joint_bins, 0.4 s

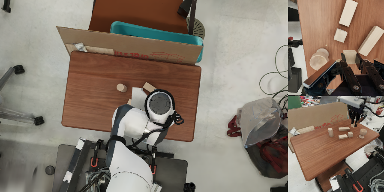R joints 0 23 -9 -122 4 144 74, 568 -87 76, -1 -1 -100, 100 8 -1, 28. Camera 546 -41 1333, 4 1 -100, 17 -99 0

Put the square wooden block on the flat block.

152 138 126 124 134 141 186 0
